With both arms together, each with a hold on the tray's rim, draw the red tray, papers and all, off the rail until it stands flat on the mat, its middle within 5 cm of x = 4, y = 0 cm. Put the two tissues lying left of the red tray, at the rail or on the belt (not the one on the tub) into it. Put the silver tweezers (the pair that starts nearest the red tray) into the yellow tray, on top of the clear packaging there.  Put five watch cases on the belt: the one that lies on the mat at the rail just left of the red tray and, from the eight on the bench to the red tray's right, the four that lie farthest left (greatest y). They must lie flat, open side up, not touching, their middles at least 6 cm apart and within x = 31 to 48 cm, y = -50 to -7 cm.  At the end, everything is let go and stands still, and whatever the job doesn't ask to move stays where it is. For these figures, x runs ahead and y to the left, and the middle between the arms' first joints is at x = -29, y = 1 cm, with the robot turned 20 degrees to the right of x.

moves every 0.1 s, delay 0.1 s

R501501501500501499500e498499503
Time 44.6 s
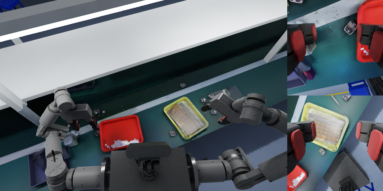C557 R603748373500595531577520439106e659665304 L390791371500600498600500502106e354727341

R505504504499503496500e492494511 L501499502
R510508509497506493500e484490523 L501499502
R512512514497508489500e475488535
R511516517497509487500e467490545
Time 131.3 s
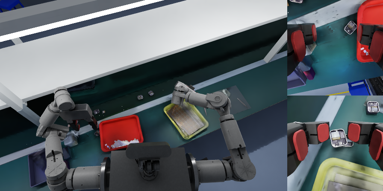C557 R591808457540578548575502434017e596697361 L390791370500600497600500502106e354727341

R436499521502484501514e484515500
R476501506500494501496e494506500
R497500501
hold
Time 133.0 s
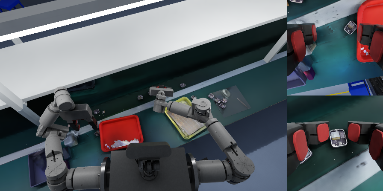C557 R531814471509574566599500487017e576718358 L390791370500600497600500502106e354727341

R500501500500500500496
R500500500500500500540
R500498500500500500540
R500495500500500500540
R500492500500500500540
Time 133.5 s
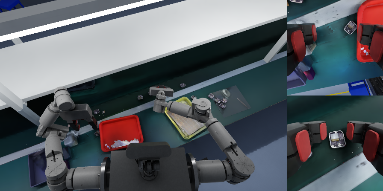C557 R531813471509574566599500487056e576718358 L390791370500600497600500502106e354727341

R500486500500500500540
R500481500500500500526
R502479500500500500509e505495501
R504479499e507495502
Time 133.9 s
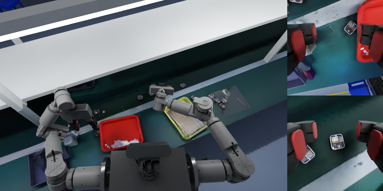C557 R531808471509574566599500487106e577715358 L390791370500600497600500502106e354727341

R503488499
R501497500
hold
hold
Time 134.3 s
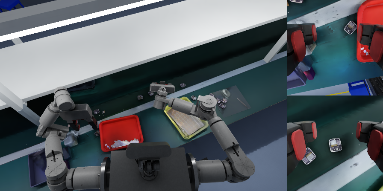C557 R532802471509574567599500487106e579713359 L390791370500600497600500502106e354727341

hold
R510501498499503500500e503499501
R538504492498511502500e514497503
R571507483496520503500e530494506
R598508472494527503500e540491506
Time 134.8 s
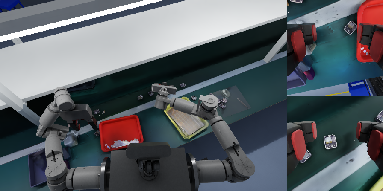C557 R541804467514576563597502477106e583713360 L390791370500600497600500502106e354727341

R608505461494531503500e546489504
R610500455496532502500e548488501
R595498451497528501500e544489498
R576496457497523500500e535491497
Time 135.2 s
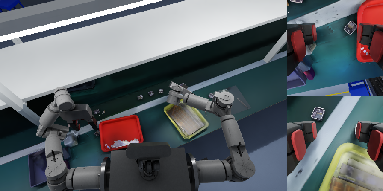C557 R586806453536581546577502437106e601708362 L390791370500600497600500502106e354727341

R547497472498514500500e520495497
R518499489499505500500e508498499
R503500498
hold
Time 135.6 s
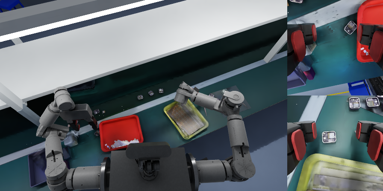C557 R605805444544582537565499424106e610707362 L390791370500600497600500502106e354727341

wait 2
R499510501501499500500e500506500
R498528501500497500500e503515500
R497531501500496500500e502516500
R498517500e501508500
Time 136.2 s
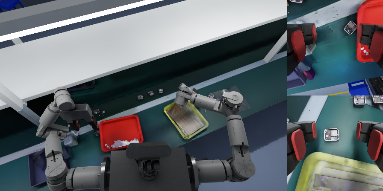C557 R603811444542582539568500426106e611709362 L390791370500600497600500502106e354727341

R500504500
hold
hold
hold
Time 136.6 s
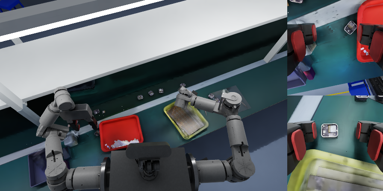C557 R603815444542582539569500427106e611711362 L390791370500600497600500502106e354727341

R500501500
R500502499
R501502499500501499500
R501502500
R499503500
R500502500
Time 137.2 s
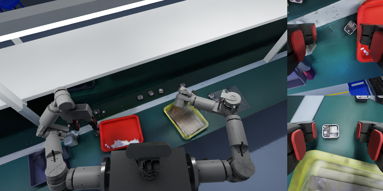C557 R603814444542582539568500427106e610711362 L390791370500600497600500502106e354727341

R500502500
R500503500
R500502500
R500502500
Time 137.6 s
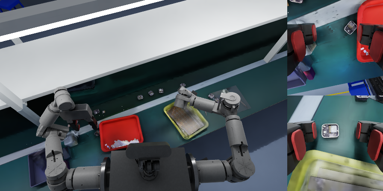C557 R603815444543582539568500427106e610712362 L390791370500600497600500502106e354727341

R500503500
R500500500
R500500500
hold
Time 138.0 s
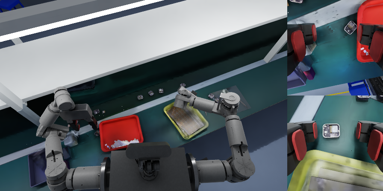C557 R602815445543581540568500427106e610712362 L390791370500600497600500502106e354727341

hold
R498500504500500500493
R496499508500500500493
R496499506500500500487
R500500500
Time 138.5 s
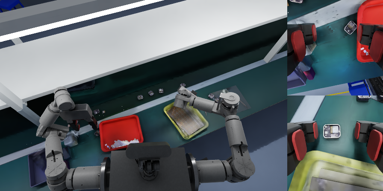C557 R602815445543581539568500427095e610712362 L390791370500600497600500502106e354727341

R500500500500500500509
R500501501500500500522
hold
R500500500500500500506
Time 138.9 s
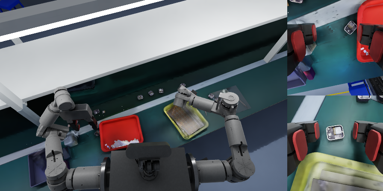C557 R603815446543581539567500426098e609712362 L390791370500600497600500502106e354727341

R499501501
R499501502
R497501501500500500511
R498501501
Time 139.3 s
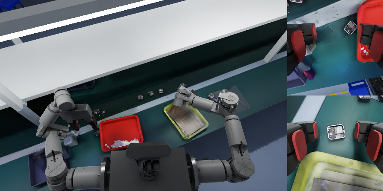C557 R602815446543581539568500426102e608712362 L390791370500600497600500502106e354727341

R498500502
R499500502
hold
R499501501500500500507
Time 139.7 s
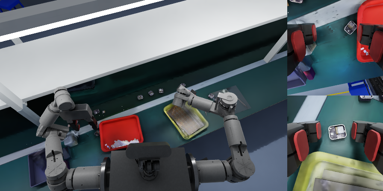C557 R601815447543581539568500426092e607712362 L390791370500600497600500502106e354727341

R499501500
R500500500
hold
hold
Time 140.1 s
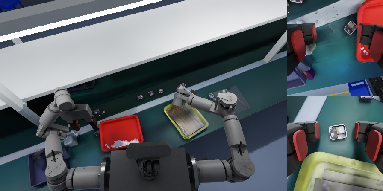C557 R601815447543581539568500426097e607712362 L390791370500600497600500502106e354727341

hold
hold
hold
hold
hold
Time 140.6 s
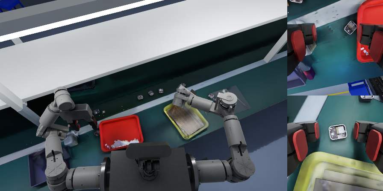C557 R601815447543581539568500426097e607712362 L390791370500600497600500502106e354727341

R500501500500499500487
R500503500500499500493
R500503499500500500487
R501501500500500500487
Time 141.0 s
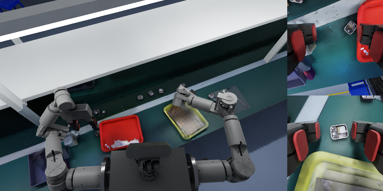C557 R601815447543581540568500427072e607713362 L390791370500600497600500502106e354727341

R500497500499500500487
R499492500500500500487
R499487499500500500487
R500483499500500500487
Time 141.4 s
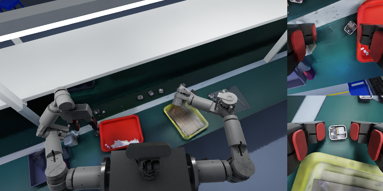C557 R602815446543581539568499426043e607712362 L390791370500600497600500502106e354727341

R500480501500500500487
R498480501500500500487
R495480503500500500496
R491481505500500500495
